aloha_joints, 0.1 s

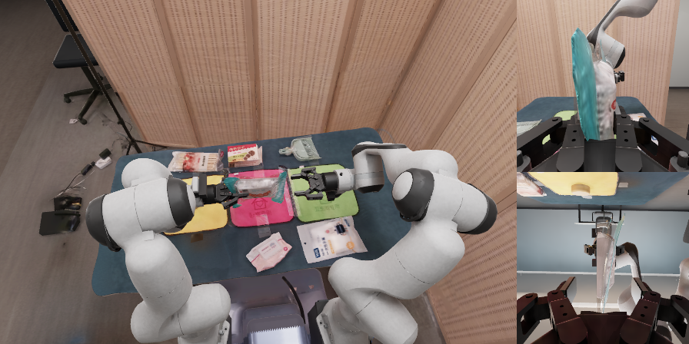R joints -55 25 40 -134 64 94 -15, 443 -118 234, -6 100 0, -100 -6 -1, 64. L joints 11 15 2 -141 -82 86 112, 431 84 230, 6 -100 0, -100 -6 0, 23. Camera -138 47 1182, 57 -2 -82, -5 -100 -1
[0.185, 0.263, 0.035, -2.464, -1.426, 1.496, 1.951, 0.27, -0.961, 0.437, 0.692, -2.332, 1.119, 1.633, -0.263, 0.75]

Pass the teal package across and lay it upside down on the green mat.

[0.185, 0.263, 0.035, -2.464, -1.426, 1.496, 1.951, 0.00, -0.938, 0.431, 0.726, -2.353, 1.162, 1.674, -0.268, 0.75]
